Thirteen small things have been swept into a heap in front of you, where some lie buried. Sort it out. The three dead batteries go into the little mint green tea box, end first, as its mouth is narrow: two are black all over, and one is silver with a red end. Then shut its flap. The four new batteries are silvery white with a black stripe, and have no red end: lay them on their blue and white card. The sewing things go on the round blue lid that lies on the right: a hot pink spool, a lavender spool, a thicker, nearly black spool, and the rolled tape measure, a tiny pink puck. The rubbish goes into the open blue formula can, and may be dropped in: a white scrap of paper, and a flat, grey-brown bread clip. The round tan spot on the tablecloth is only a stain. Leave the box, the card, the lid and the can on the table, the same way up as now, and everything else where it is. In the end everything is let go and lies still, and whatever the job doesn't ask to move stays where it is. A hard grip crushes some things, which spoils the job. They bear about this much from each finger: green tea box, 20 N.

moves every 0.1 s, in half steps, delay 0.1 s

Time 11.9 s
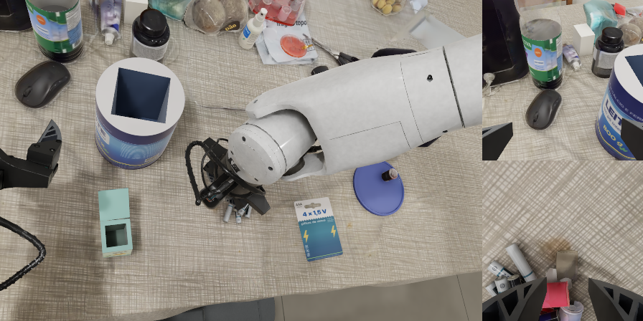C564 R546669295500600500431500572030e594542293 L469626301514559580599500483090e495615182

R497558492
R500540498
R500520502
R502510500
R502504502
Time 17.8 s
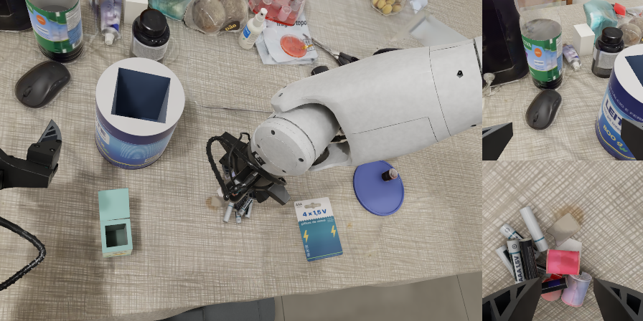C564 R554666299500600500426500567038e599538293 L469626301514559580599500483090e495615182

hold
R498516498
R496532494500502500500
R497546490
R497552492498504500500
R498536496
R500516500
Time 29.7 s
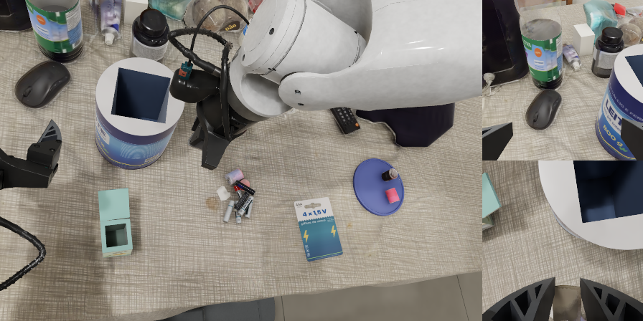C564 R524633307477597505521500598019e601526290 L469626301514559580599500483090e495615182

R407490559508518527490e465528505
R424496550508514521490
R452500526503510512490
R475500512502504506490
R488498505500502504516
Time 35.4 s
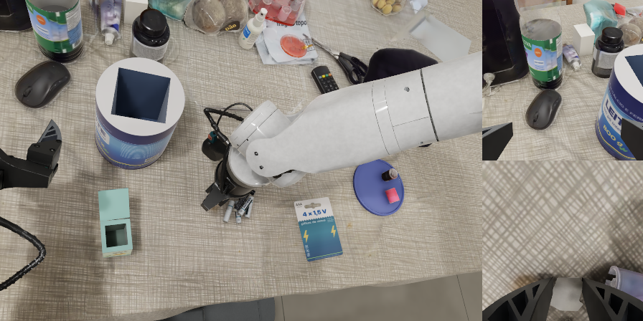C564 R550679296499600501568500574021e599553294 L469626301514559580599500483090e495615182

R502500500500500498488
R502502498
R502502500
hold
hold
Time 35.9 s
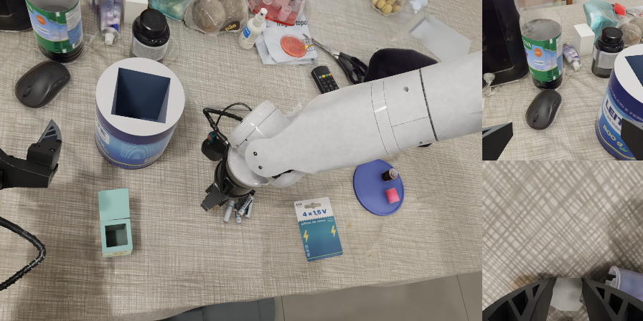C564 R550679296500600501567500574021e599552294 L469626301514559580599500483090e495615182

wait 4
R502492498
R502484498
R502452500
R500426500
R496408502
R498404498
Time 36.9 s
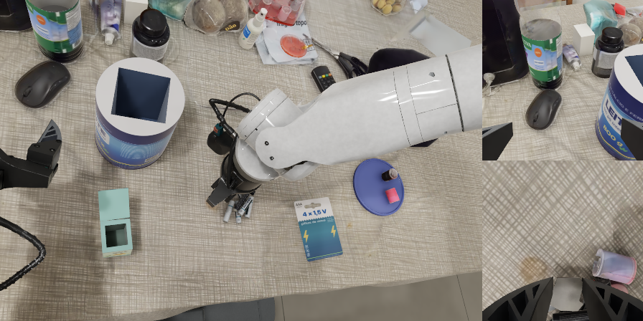C564 R550669296501600501568499574021e601545294 L469626301514559580599500483090e495615182

R485402507502492504490
R475402514504486506490
R444402530509468515490
R418402544512452521490
R399412554512442525490
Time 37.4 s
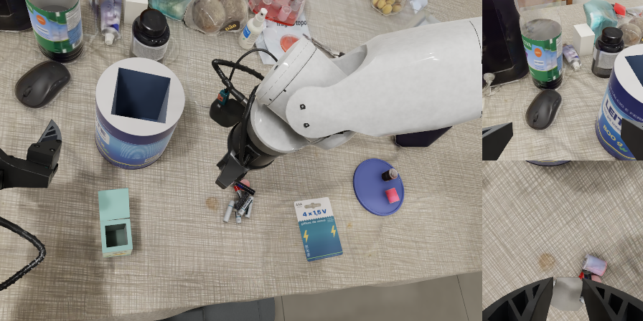C564 R543645300493600504553500585021e605530292 L469626301514559580599500483090e495615182

R391422564512438529490
R391452564508438531490
R393476562505440533490
R410494553502450526490e448524504
R426498546500458520490e440524501
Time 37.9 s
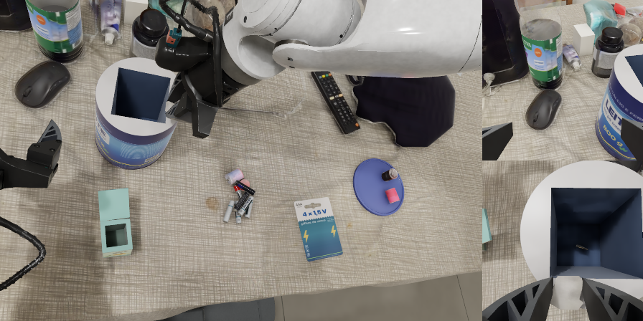C564 R515631314465594499498501600021e602532292 L469626301514559580599500483090e495615182

R457502531499474510490
R480502519500490504490
R491500507500496502516
R498500504500500502516
R500500500500500500512
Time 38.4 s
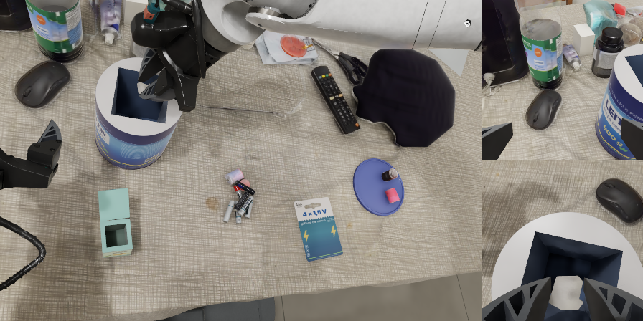C564 R507631319459591492481500598030e595536292 L469626301514559580599500483090e495615182

hold
hold
hold
hold
hold
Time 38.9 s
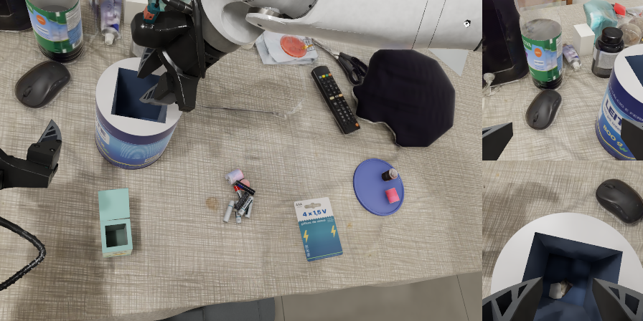C564 R507632319458591492481500598036e595535292 L469626301514559580599500483090e495615182

hold
R502488498500498500500
R506476494500496498500
R532474478503480492500
R555480462505464486500
R585520442510448481483
R604556428512436475483
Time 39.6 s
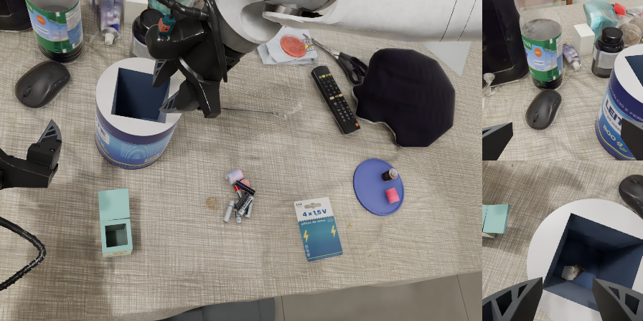C564 R515628314467594488462499593033e596529290 L469626301514559580599500483090e495615182

R617586415514430473490
R613594417518430477500
R611600414520432479500
R607600416520434481500
R582596432515450487500
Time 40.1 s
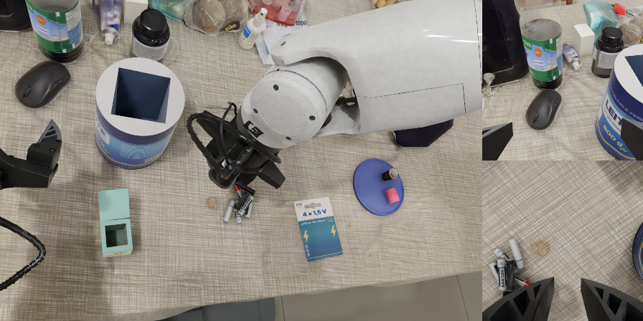C564 R543650295494600494415498553020e595525289 L469626301514559580599500483090e495615182

R560592451509468491500e477550512
R530564474504484496500e489546513
R511538485
R500514498
R500504502
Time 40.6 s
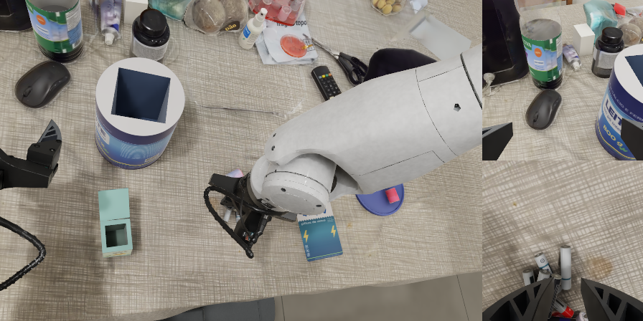C564 R553666287500600500406500535020e591532290 L469626301514559580599500483090e495615182

hold
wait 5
R496510494
R495518490
R495542484
R495560484
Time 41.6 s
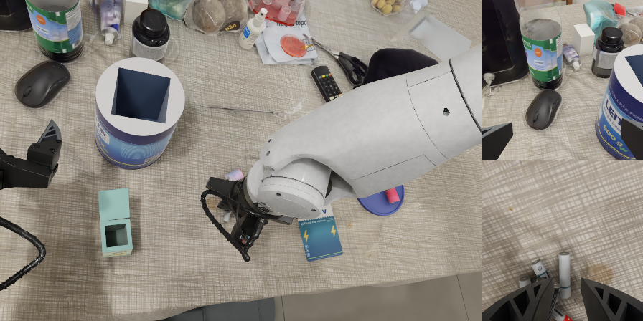C564 R552669286499600500406499534020e590535291 L469626301514559580599500483090e495615182

R499554488
R500538496
R500518502
R502508500
R500502500500502498480
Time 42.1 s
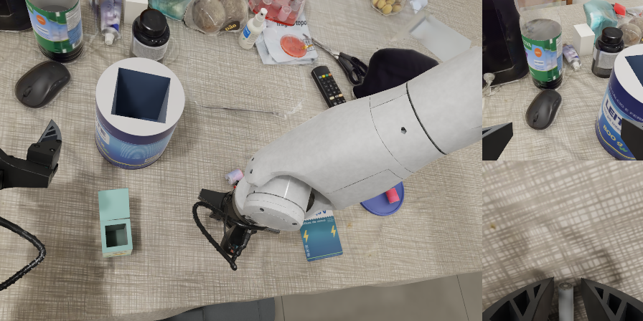C564 R551679284499600500406500534020e587544292 L469626301514559580599500483090e495615182

R500502498500502498480
R500500498500500500492
R500500498500500500492
R500500498500500500492
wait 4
R500490498
R500480498
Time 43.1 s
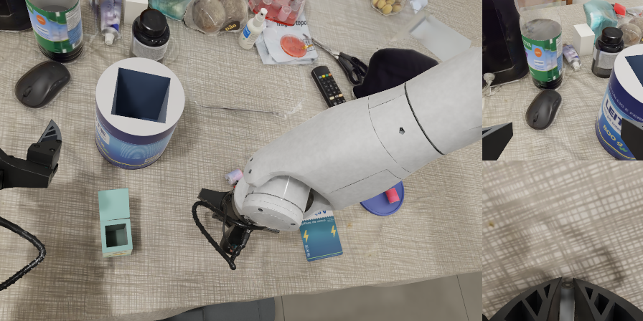C564 R552679284500600500406500535009e587543292 L469626301514559580599500483090e495615182

R504464502500504500492
R510452505500508500492
R538466505500524500492
R564484503500540500492
R594496499500556500492
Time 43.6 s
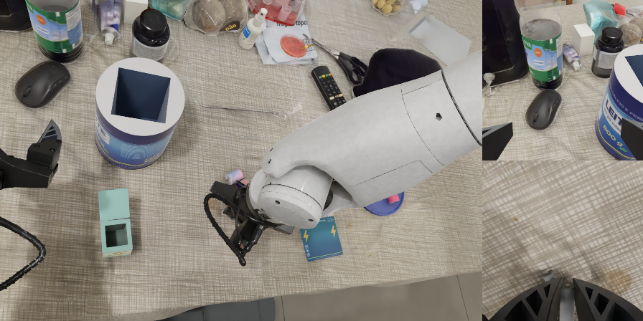C564 R556671284500600500411500546009e594538292 L469626301514559580599500483090e495615182

R612498501500568500492
R621500497498572500492
R621500497498574500492
R610500499500568500492e639516471
R602500500500562500492e628514460
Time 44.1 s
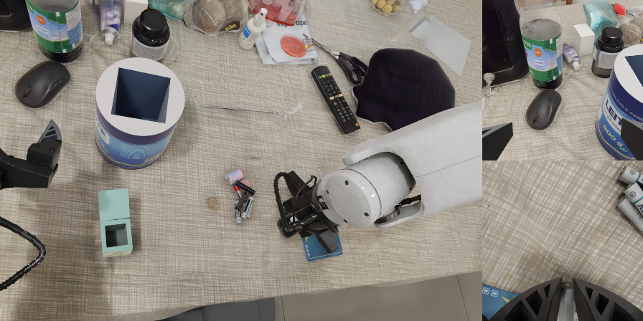C564 R584671284500600500453500588009e622539292 L469626301514559580599500483090e495615182

R569518495498542500492
R544536499500526500492
R520538502500512500492
R510530501
R502518504
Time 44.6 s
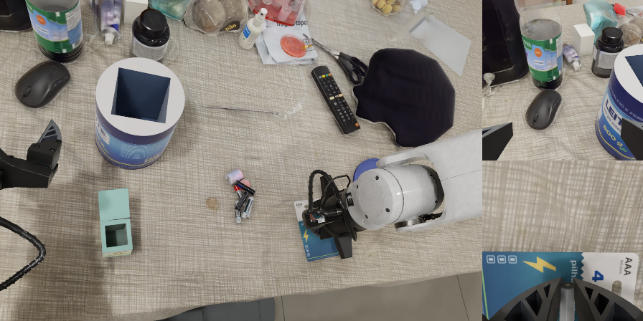C564 R597677283500600499479501598009e638545287 L469626301514559580599500483090e495615182

R500508506
R498502506502500500514
R498500506502500500505
R498500504
hold
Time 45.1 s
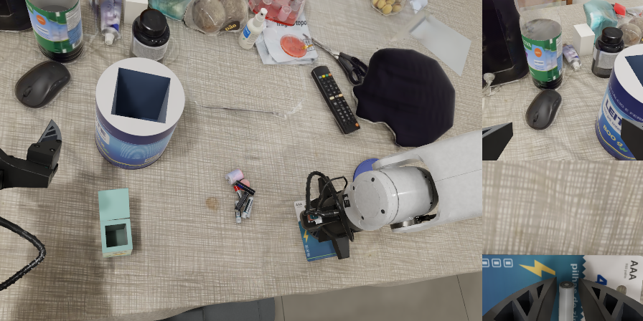C564 R597679283500600500480500598015e637546287 L469626301514559580599500483090e495615182

hold
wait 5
R500492502
R498482502
R475458508500512500500
R457438515498524502500
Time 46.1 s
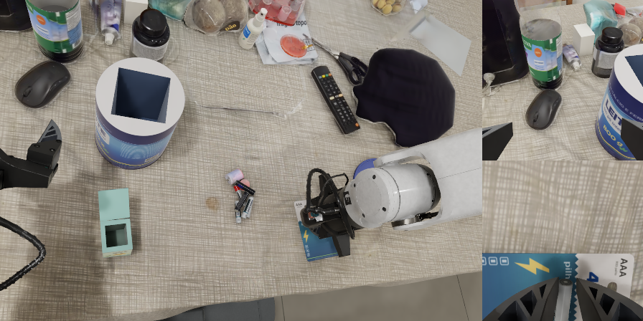C564 R596676284501600500481500598014e637546288 L469626301514559580599500483090e495615182

R417446532500538504500
R399464540502548502500
R382484547502552502500
R378496549502554502500e419532532
R394500542502546502500e411512529
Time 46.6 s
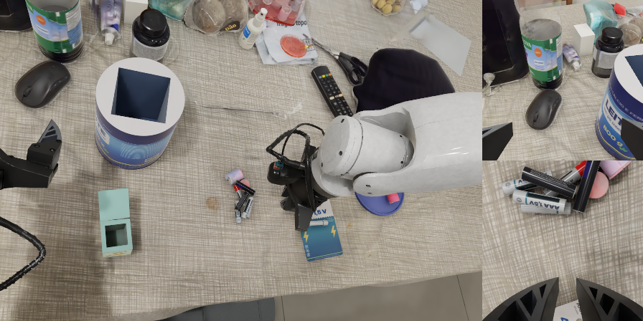C564 R575667293501600499523500597014e632549289 L469626301514559580599500483090e495615182

R415498537502536502500
R450500522500522500500
R473500512502510500500
R492502503e480486502
Re486484503
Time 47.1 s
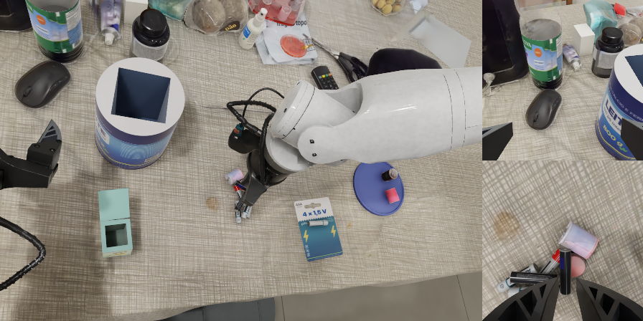C564 R560666299500600500545500589014e619551294 L469626301514559580599500483090e495615182

R504500502
hold
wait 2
R498512502
R494520504
R490536503
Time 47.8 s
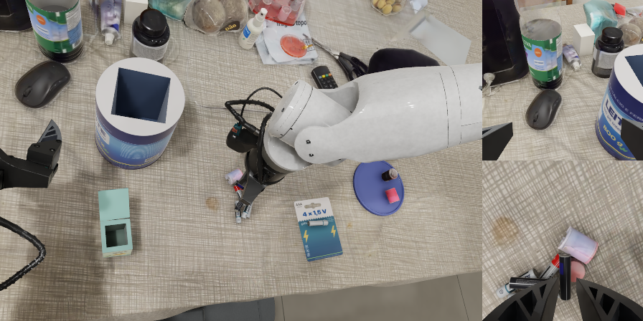C564 R559668299500600501545500589014e616550294 L469626301514559580599500483090e495615182

R488546505e466520503
R494536502e470510504
R500520502
R502514502
R500512500
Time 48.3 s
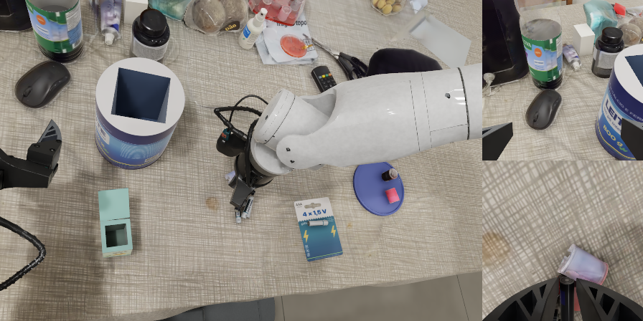C564 R557675300500600500545500589014e611554294 L469626301514559580599500483090e495615182

R500508500
R500504500
R500502500500500500486e490490501
R500502500498500500486e490490501
R502500500500500500491
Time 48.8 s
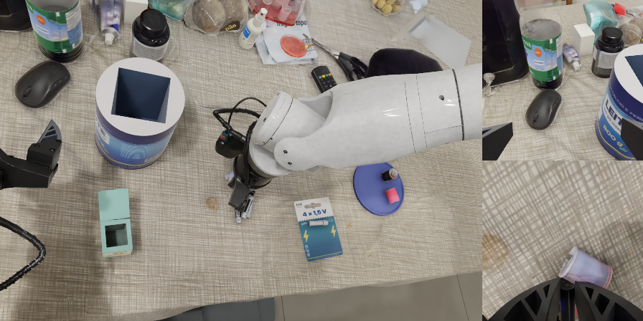C564 R557677300500600500546500589009e610554294 L469626301514559580599500483090e495615182

R502500500500500500491
R500500500500500500491
hold
hold
hold
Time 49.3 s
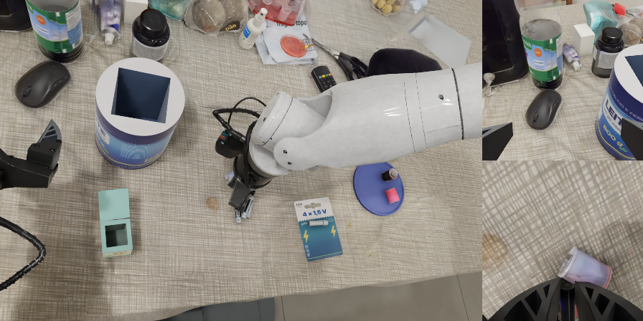C564 R557677300500600500545500589009e610554295 L469626301514559580599500483090e495615182

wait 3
R498492500
R498484498500500502491
R485454491505494510491
R469428486508490521491
R442410471515482537491
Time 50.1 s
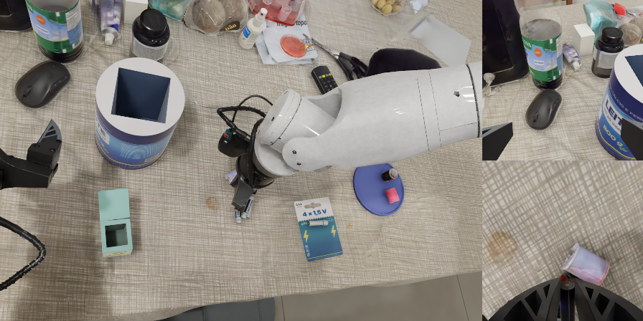C564 R556671299495600502543500590009e613550294 L469626301514559580599500483090e495615182

R425406460520476550491
R416424447518472558491
R412440447517472564491
R414470443513472563491
R418492441509472561491
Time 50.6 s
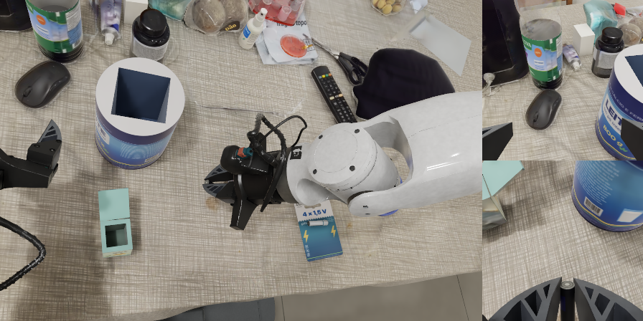C564 R534651290446583513522499598009e626546291 L469626301514559580599500483090e495615182

R420502444505472561491
R420504450503472562491
R420508452499472562491
R420512452497474560491
R429514462496478552491
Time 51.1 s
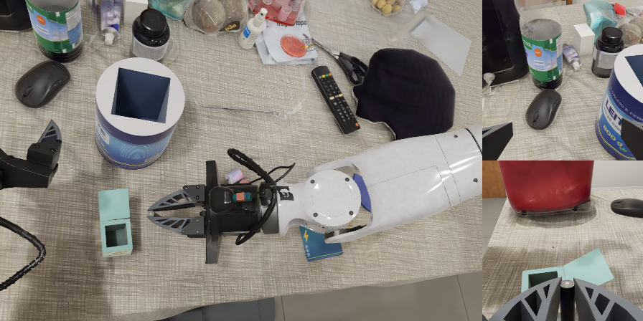C564 R512650276407537495495500600009e625566290 L469626301514559580599500483090e495615182

R438520467495480542491e452602472
R461514485498490526491e470570476
R478510496499498512491
R490500501
R496498500
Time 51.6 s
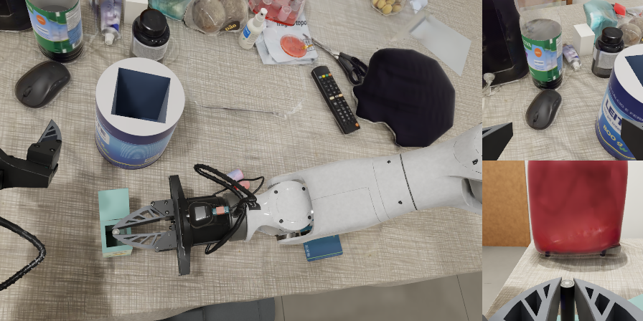C564 R501653270402512483483500599009e617584286 L469626301514559580599500483090e495615182

R498496502
R498496502
R498496502
R498496502
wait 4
R500506498
R500510498
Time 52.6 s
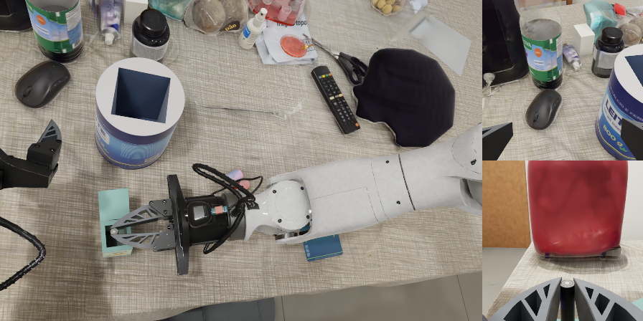C564 R501653270402511483483500599009e616585286 L469626301514559580599500483090e495615182

R500514500
R500514500
R500512500
R500512496e507518489
R500512494e509520487
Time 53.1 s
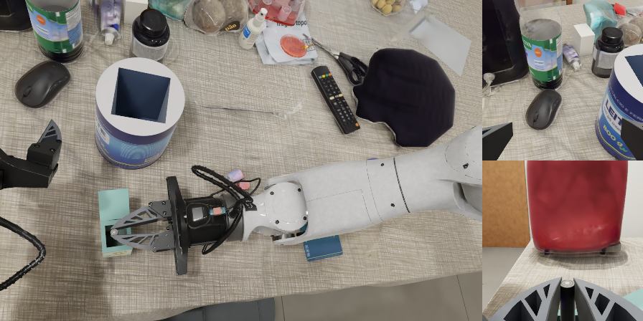C564 R501655270402511483483500599009e616586285 L469626301514559580599500483090e495615182

R500512498
R500512498
R500514496
R500508498
R500510500
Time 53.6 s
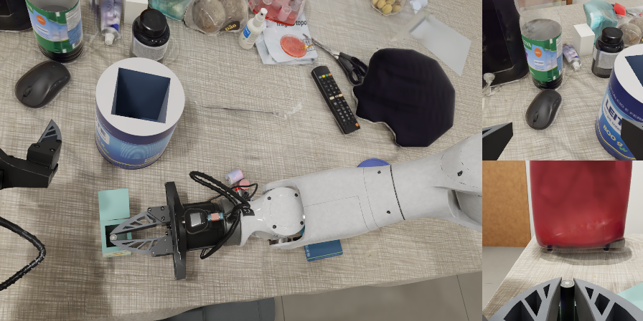C564 R501658269402511483483500599009e616590283 L469626301514559580599500483090e495615182

R500512500e505516488
R500514498e505518486
R502514504
R502512504
R500506500500500500514
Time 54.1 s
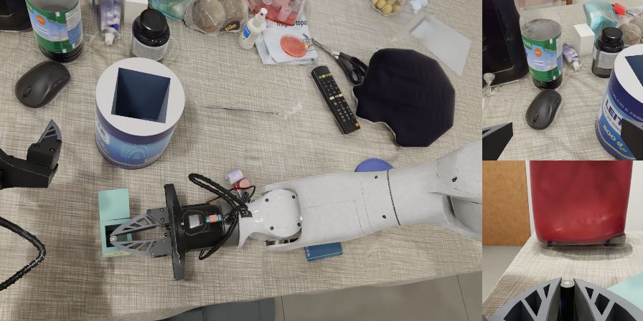C564 R501661269402511483483500599009e617592281 L469626301514559580599500483090e495615182

R498502498500498500508
R498500500500500500505
Re504506494
Re506506494
hold
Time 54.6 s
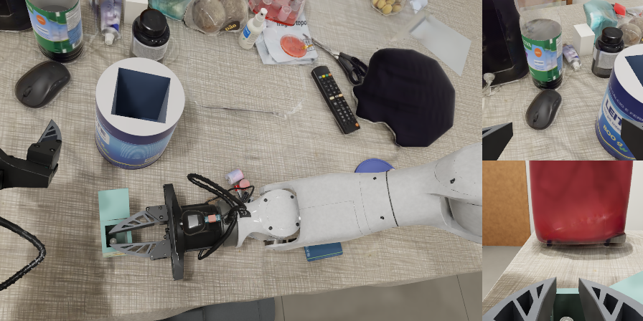C564 R501661269402511483483500599017e617593280 L469626301514559580599500483090e495615182

hold
hold
R502492500
R504482502500502498500
R517474515503512486500
R530470522504520476500
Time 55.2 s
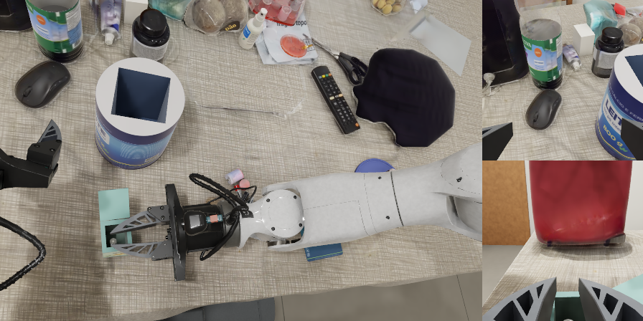C564 R501659270402514485485501599017e620591281 L469626301514559580599500483090e495615182

R552478530501528464500
R565492535500538454500
R573494540496542452524
R573494536492542451524
R571492542488542451514
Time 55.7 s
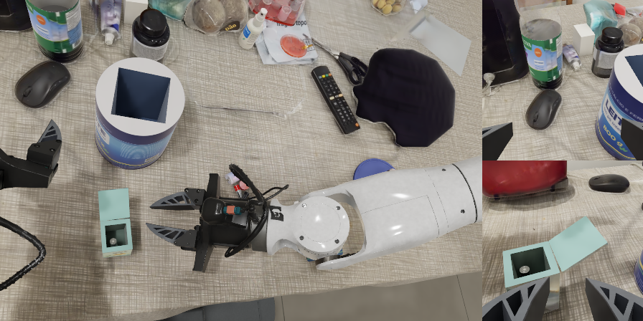C564 R517658279416552515518501598033e633578284 L469626301514559580599500483090e495615182

R567488543484542451500
R567492547480544452500
R565494545477542456500e494494506
R563504545475542458500e487498507
R562512549471544460500
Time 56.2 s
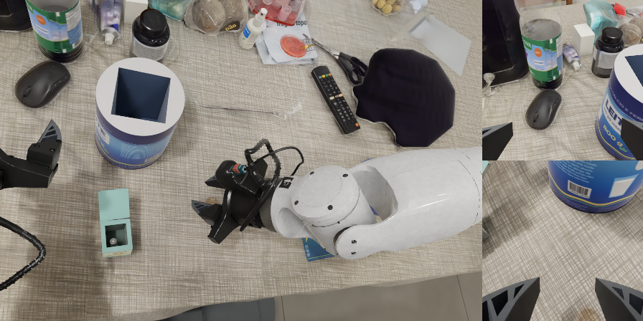C564 R537660290458587527556501583040e635572285 L469626301514559580599500483090e495615182

R564522549467544463500
R564524555465544465500
R556522549470536472500
R545516544476530478500
R526510524483520487500
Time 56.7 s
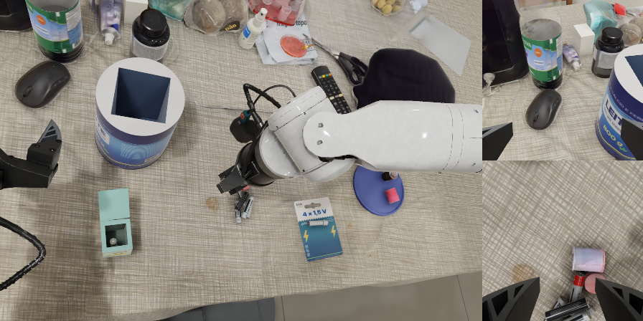C564 R554666300495600505582501558040e629571288 L469626301514559580599500483090e495615182

R511504519494510496500
R502500506
hold
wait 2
R498508506
R495516508
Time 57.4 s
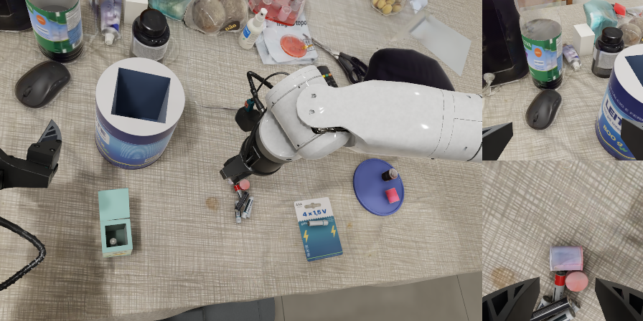C564 R557667302499600501585500552040e627571289 L469626301514559580599500483090e495615182

R493540511
R491560511498498500500
R498554504
R502536500
R500518500
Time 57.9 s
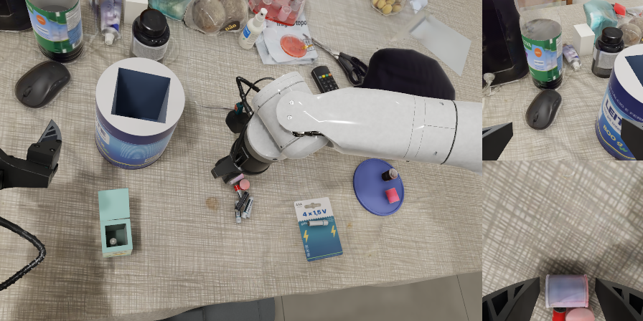C564 R555676305499600500585501552040e623575288 L469626301514559580599500483090e495615182

R502510498
R500504498500498498478
R500504498500498498478e494494504
R500502498500500500487
R502504498500500500490
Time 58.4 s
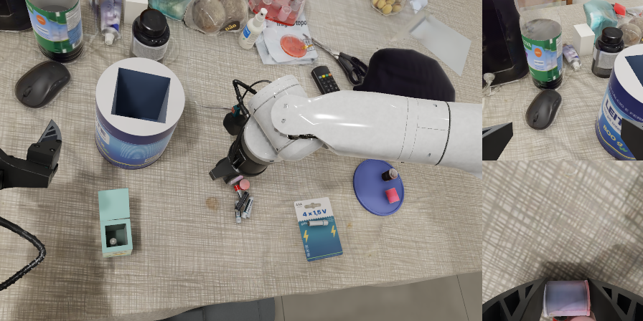C564 R555678305500600500585500553029e622576288 L469626301514559580599500483090e495615182

R502502498500500500490
R502502498500500500490
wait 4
R504492498
R508480499500498498490
R534458505500488498490
R558444509500478500490
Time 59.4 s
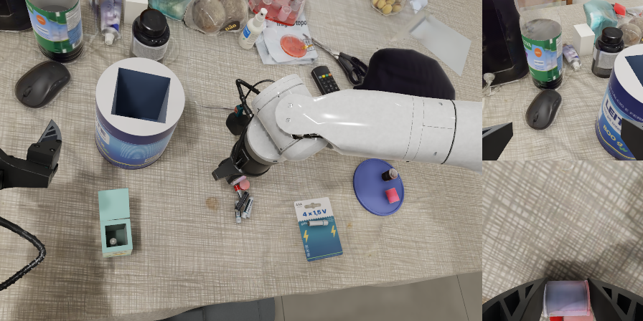C564 R557675304500600499584500555029e624574288 L469626301514559580599500483090e495615182

R597460516502466500490
R621482514502458500490e590446475
R640496511500458500490e589444467
R643496513500456498490
R646498511498456498490
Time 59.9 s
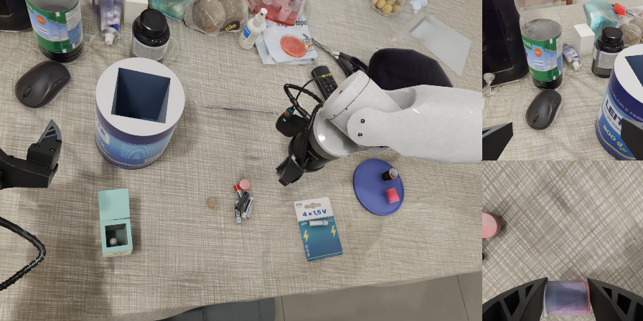C564 R583669308499600500559500581029e643561283 L469626301514559580599500483090e495615182

R643498513498454498490
R649498514500452498490e541424469
R654498512500452496490e535428469
R645498513500458496490
R627500512500464498490
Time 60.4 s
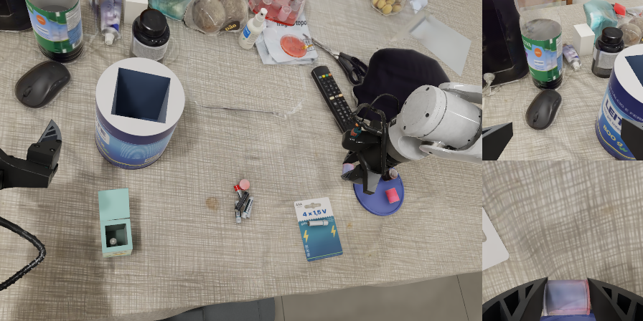C564 R618669311499600500519500598029e656548274 L469626301514559580599500483090e495615182

R592514509500476498490
R560528507500486498490
R526532504500492498490
R510530503
R500518504
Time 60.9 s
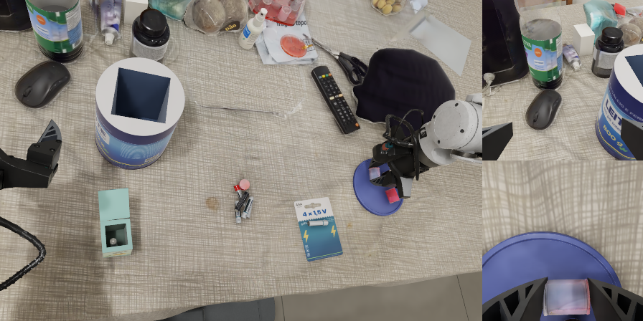C564 R635674312500600499502501600029e659547271 L469626301514559580599500483090e495615182

R498506506
R496500506502500502514
R496500506502500502508
R498500504
R498498504
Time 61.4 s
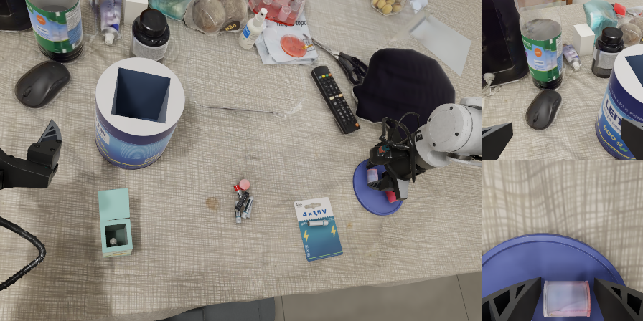C564 R635676312500600499501501600038e658548272 L469626301514559580599500483090e495615182

R498498506
R498498504
hold
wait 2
R498488500
R498476500
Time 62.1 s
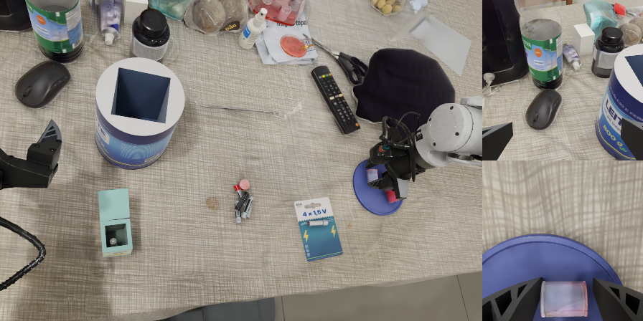C564 R635676313500600500502500600037e658547272 L469626301514559580599500483090e495615182

R482458497498492498500
R467448491498484498500
R421464488500468500495
R391486481500458500495
R365498479498448500500
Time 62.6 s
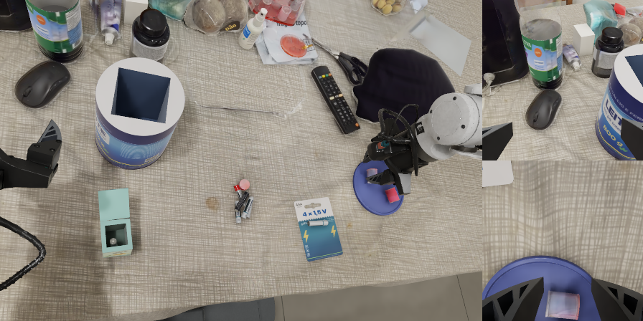C564 R624667312500600500486500599034e656542273 L469626301514559580599500483090e495615182

R359500479500444500500
R355500477500442500500
R357502477498444500500
R355502479498444500500
R359500481500444500500
